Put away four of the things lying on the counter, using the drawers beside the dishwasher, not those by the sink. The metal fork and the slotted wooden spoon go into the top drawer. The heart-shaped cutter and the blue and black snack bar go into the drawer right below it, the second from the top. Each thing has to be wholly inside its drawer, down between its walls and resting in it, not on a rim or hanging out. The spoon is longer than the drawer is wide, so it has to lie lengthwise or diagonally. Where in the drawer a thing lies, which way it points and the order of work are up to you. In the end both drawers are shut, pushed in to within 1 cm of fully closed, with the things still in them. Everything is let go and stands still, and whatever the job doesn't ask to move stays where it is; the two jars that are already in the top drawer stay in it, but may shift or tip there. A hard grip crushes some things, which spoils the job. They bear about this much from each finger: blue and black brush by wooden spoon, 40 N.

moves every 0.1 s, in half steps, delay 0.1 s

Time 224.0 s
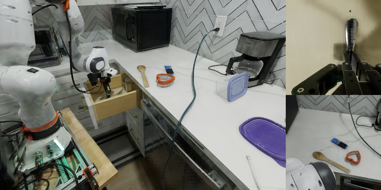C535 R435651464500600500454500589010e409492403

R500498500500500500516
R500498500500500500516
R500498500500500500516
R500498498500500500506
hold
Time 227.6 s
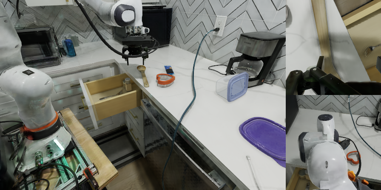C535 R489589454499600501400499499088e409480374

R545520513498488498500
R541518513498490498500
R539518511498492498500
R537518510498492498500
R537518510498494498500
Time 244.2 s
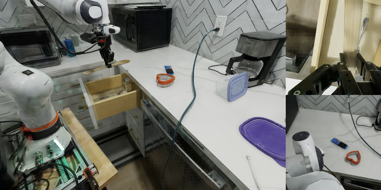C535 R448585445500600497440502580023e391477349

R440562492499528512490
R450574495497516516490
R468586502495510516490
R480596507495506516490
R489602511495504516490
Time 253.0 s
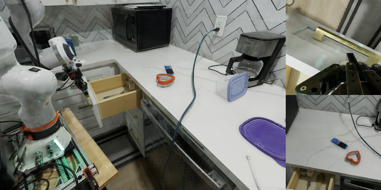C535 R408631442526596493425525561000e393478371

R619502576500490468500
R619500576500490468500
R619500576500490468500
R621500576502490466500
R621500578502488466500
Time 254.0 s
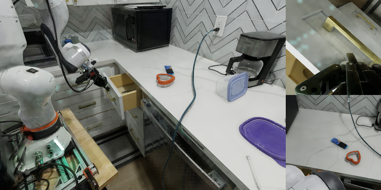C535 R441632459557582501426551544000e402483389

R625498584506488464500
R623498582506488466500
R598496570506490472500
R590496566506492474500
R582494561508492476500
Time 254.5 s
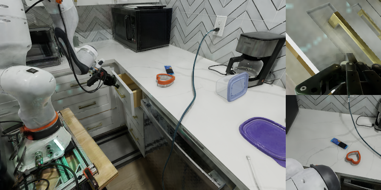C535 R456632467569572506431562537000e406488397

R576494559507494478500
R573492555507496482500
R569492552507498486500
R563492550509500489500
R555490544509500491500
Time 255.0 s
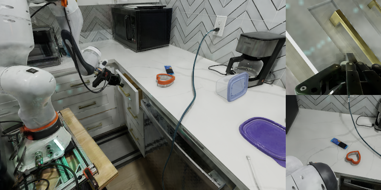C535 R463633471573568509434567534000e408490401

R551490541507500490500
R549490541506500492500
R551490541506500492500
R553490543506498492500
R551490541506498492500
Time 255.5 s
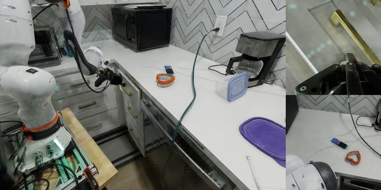C535 R466633473574567509435567535000e409492402

R548490539506498492500
R542490537506498492500
R538490534506498494500
R536490534504498494500
R534490534504498494500
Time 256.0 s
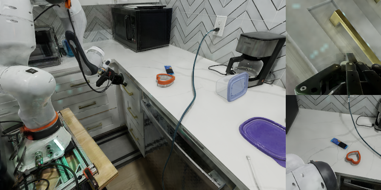C535 R468633474574567509435567536000e410492403

R532490532504498494500
R526490530504498494500
R520490525504498496500
R515492521
R509492515
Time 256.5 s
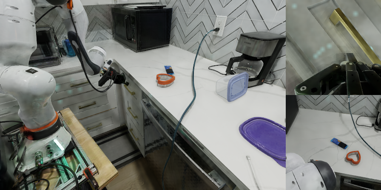C535 R471633476575565510436568536000e410493404

R505494508
R504496506
R504496506
R504496506
R504496506
R504496506
R504496506
R504496506
R504496506
R504496506
R504496506
R480488497494494500500
R457480485486488501500
R431486476472478502531
R408494462462474506531
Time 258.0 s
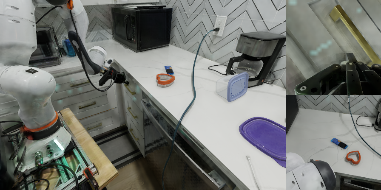C535 R471632478575565511435569532002e410493405

R407526454457474507528
R417554449453476507518
R437576452455478507508
R451596459456480505500
R460608467460482505500
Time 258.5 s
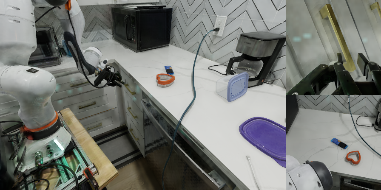C535 R460637478572569509430572504032e408495407

R463612478462482506500
R465612486462484506500
R469612490462482506500
R470612492464482506500
R476612492468486506500
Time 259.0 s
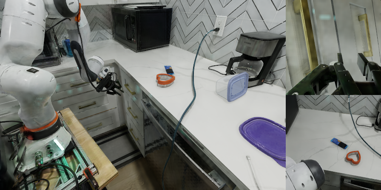C535 R457655477569572504430568479031e411505417

R478612493472488504500
R480610493474490504500
R488610495480494505500
R494608498486498503500
R500606500490502501500
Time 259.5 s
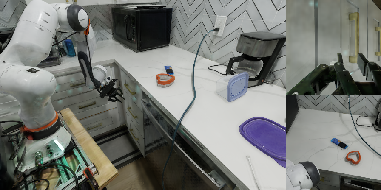C535 R458674479568573500431564465031e414520427

R508604499494502502500
R514602499494502502500
R518592497
R520584495
R521572491
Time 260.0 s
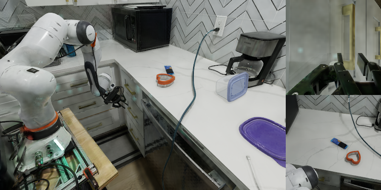C535 R463691481569573498432563464031e417536433

R521562489
R517552487
R513546487
R505538488
R505532490
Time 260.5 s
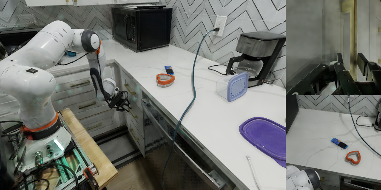C535 R469700481568573498431563464031e419545434

R504522492
R503514492
R503508492498500502469
R503504492498500502469
R501504492498500502473
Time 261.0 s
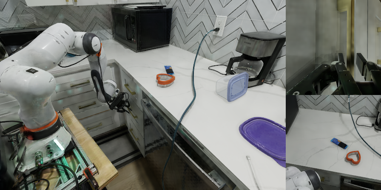C535 R469703481568573498431563463022e420548435

R499502490498502502483
R497496490498502502485e508492497
R497496490498502502485
R497496490498502502485
R497496490
R497496490
R497496490
R497496490
R473496478
R450496465
R423496451
R398494437
R375494424
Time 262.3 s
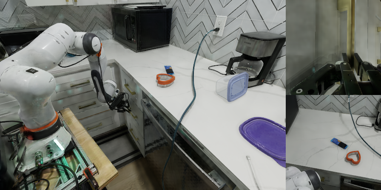C535 R468703480568573499432563463015e419548435

R359494415
R378494426
R378494426
R380494426
R375494424
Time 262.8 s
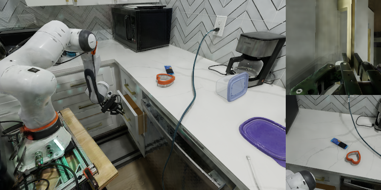C535 R455703473569573498432563463015e414544436

R369494422
R363494417
R363494417
R371494422
R382494428
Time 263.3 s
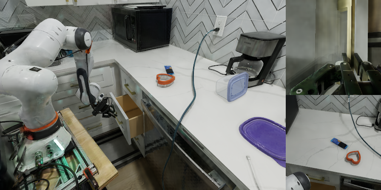C535 R440703465569573498432563463015e408542437

R398494435
R411494442
R429496453
R437494456
R441494458
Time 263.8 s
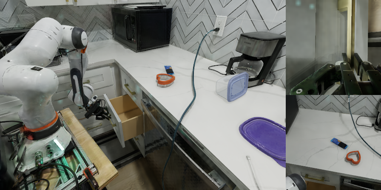C535 R430703460569573499432563463015e403541437

R444494460
R452494465
R460494469
R466496472
R470496474
R473496476
R473496476
R473496476
R473496476
R473496476
R473496476
R473496476
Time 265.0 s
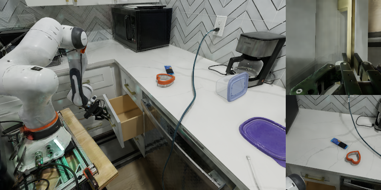C535 R429703459568573499432563463015e402540437

R475496478
R483494481
R493494488
R504494492
R512494497
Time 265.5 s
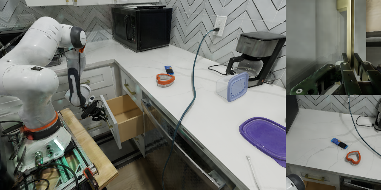C535 R424703457566575497430561463015e401539437

R516494499
R518494499
R516494499
R516494499
R516494499
R516494499
R516494499
R502492498500500496515
R488488499500500496515
R488488499500500496515
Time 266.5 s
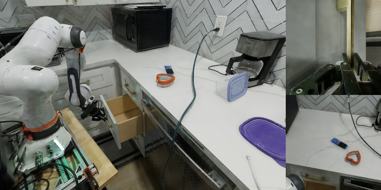C535 R424703456566575497430561463019e401539437

R482492507500498498507
R463468516
R441446518
R438406504499490516500
R441374490496486532500
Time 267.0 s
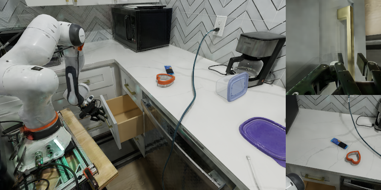C535 R422698454567574495429561465030e402534435

R463346482493484544470
R485330479491486552470
R509328491491486554474
R520332501491486552484
R537370520493484548495
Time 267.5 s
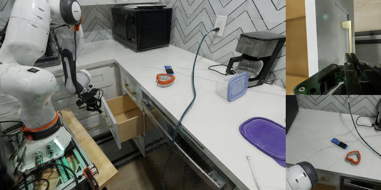C535 R421674449546589492416540462003e410508420

R546406535495482542500
R549438543498482538500
R553474551498482538500
R556498560498482538500
R560512568500482536500
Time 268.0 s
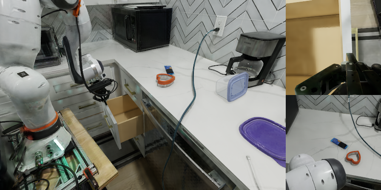C535 R434658450522597488410516460000e420495402

R542546571500484528500
R522580568503486522500
R502602562501486516500
R480596555501488514500
R473580548503486510500
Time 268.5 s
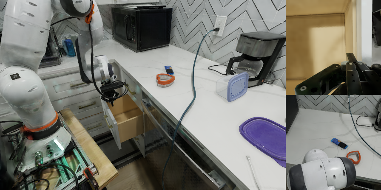C535 R442664452509599486409502458000e431500402

R469556544506486506500
R466536538506486502500
R464522536506488500500
R458514531506490498500
R446514525506490500500
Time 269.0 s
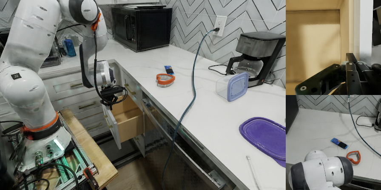C535 R439671451506599485410499457000e434506406

R437514516506492502500
R414512503506492502500
R396510489506492502500
R385506481504492502500
R404504490504492502500
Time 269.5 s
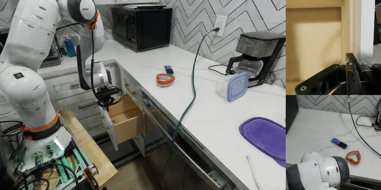C535 R431673449507599486410500457000e431506408

R410502490504492502500
R420500495506492502500
R430498500506490502500
R438498502506490502500
R444498504506490500500e463496518
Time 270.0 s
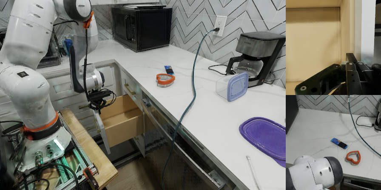C535 R419673442507599485410499457000e425505411

R449498509506492500500e463498516
R453498511506492500500
R455498511504492502500
R457498513506490502500
R457498513506490502500
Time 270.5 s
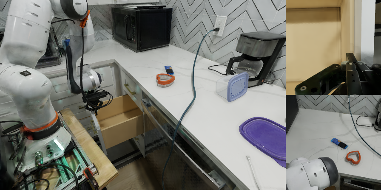C535 R414673440507599485410500457000e422504412

R457498513506490502500
R461498516504490502500
R465498518504490502500
R471498520506492502500
R473498520506492502500
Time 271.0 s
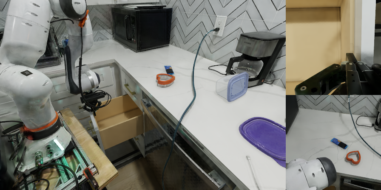C535 R412673439507599485410500456000e420504413

R473498522506492502500
R473498522506490502500
R475498520504492502500
R481500517504494502500
R487502513
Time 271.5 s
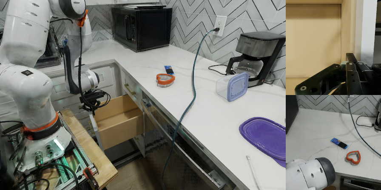C535 R409673440507599487411500454000e419504413

R495502510
R502502506
R504504504
R504504504
R504504504
R506504504
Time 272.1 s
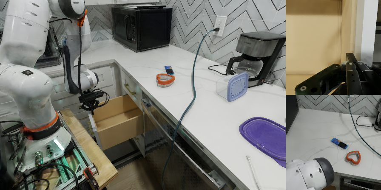C535 R408672441506599488412500453000e418503413

R506504502
R506504500
R508504499
R506504498
R506504498
R504504498
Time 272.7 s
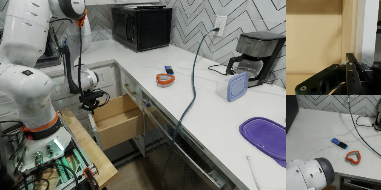C535 R408672441506599488412500453000e419504413

hold
hold
hold
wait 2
R508466504
R515434509
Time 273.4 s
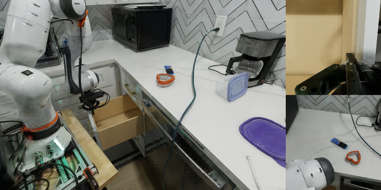C535 R408673441506599488412500453000e419503412

R537390510500502498540
R556354506500504498540
R575334493502506496540
R562372478500502494540
R566376468500502494540
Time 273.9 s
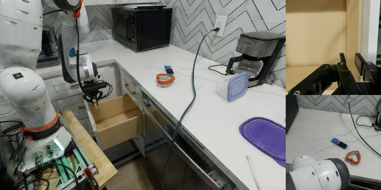C535 R415656449503599489410498457028e420493399

R566376466500504496540
R576362475500508496540
R590350478500508494536
R592346478503508492526
R587344482502508494517
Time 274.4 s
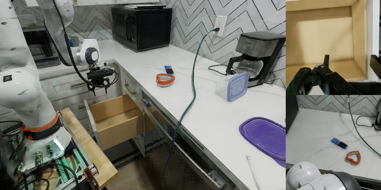C535 R428634448502599490407498463076e406481381

R585344487504508494507
R586348495504508498500
R586354499506510500500
R580376505506510502500
R572396507506508504500
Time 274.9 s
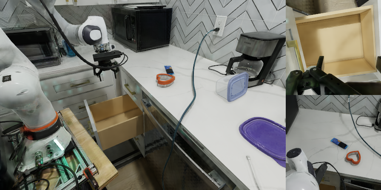C535 R446608448505599491405502469088e390478369

R577408513506508506500
R589412518506510506500
R593426522506510506500
R593440526506508506500
R588458528504506506500
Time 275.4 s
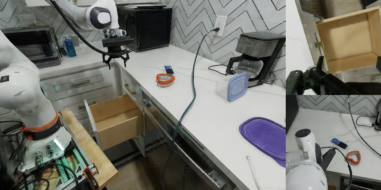C535 R463590450505600494403504477088e391478368

R588472530502504506500
R590478532502504506500
R592482532501506508500
R594488534503506508500
R596492536504506506500
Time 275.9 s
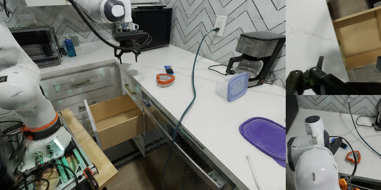C535 R480585454504600495402503481088e402479372

R596496536504506506500
R596500538502506506500
R596502538502506506500
R596504540502506504500
R598504540502508504500
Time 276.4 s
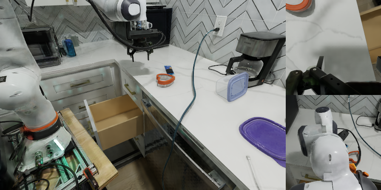C535 R498584458503600496401502485088e416482377

R598504540502508504500
R598504542502510504500
R598506542504510504500
R598508542504510504500
R598508542504508504500
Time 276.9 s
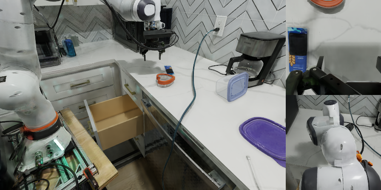C535 R515585463502600498401502490088e430489382

R596516542502508504500
R590522542502508504500
R580524541502508504500
R568522540502508502500
R544514535
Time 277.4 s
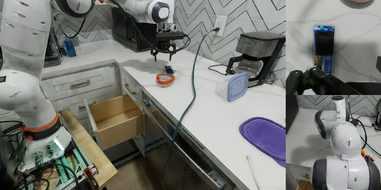C535 R531589466501600499400501495088e442499388

R534512532
R526508530
R522508525
R521508523500502500500
R519508523
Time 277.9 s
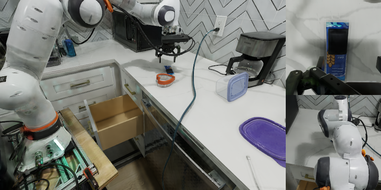C535 R538592469500600500400500496088e448506390

R517508521500504500500
R517508523
R511504521
R509502521
R507500518
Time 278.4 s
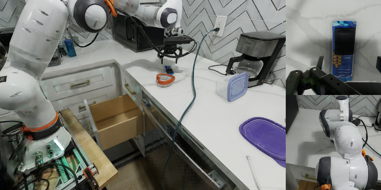C535 R541594469500600500400500498088e450510392

R503498518
R501498516
R499496516
R499496516
R499496516
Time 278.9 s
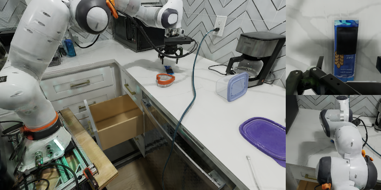C535 R542595470500600500400500498088e451511392

R497496514
R497498510
R500500506
hold
hold
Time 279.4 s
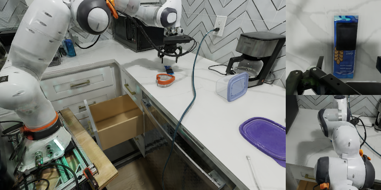C535 R541594472501600499400501498088e450512394

hold
hold
hold
hold
hold
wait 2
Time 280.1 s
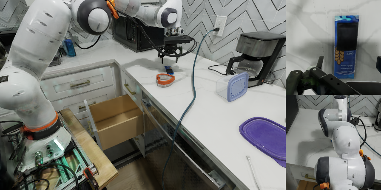C535 R542595472500600499400500498088e451512394

hold
hold
R500518498500500500484
R502538498500498500484
R502552498502498500488
R504560498
